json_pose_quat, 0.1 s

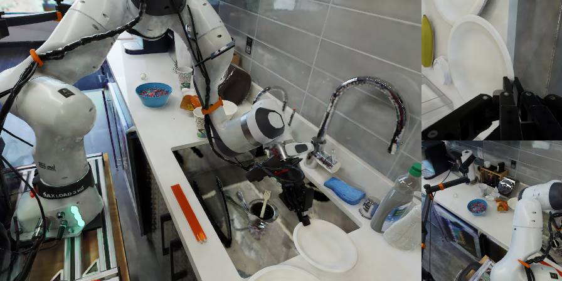R 562 -273 220, 3 -76 -65, -3 65 -76, 7. Camera 116 -611 798, 34 75 -57, 93 -37 6
{"arm": {"position": [0.562, -0.273, 0.220], "rotation": [0.007, -0.020, 0.908, -0.418], "gripper": 0.007}}

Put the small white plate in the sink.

{"arm": {"position": [0.564, -0.275, 0.218], "rotation": [0.008, -0.021, 0.907, -0.421], "gripper": 0.000}}
